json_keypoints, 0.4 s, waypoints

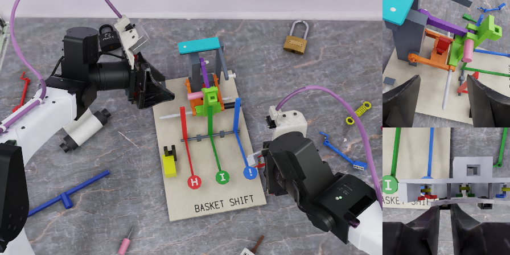R 255 -150 128, 64 18 -75, 21 -98 -5, 13. L 438 73 162, 28 -91 -30, -89 -36 28, 59. Camera 5 6 868, 42 1 -91, 0 -100 -1
{"right": {"points": [177.8, -170.6, 218.1, 251.2, -133.5, 129.1, 258.1, -165.6, 127.5]}, "left": {"points": [404.5, 182.3, 197.9, 402.4, 58.3, 173.5, 473.0, 87.0, 151.0]}}

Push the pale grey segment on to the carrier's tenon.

{"right": {"points": [206.8, -101.4, 233.3, 288.3, -75.4, 148.5, 291.7, -95.1, 148.1]}, "left": {"points": [406.9, 185.7, 205.5, 412.1, 61.5, 181.8, 480.9, 95.0, 157.4]}}
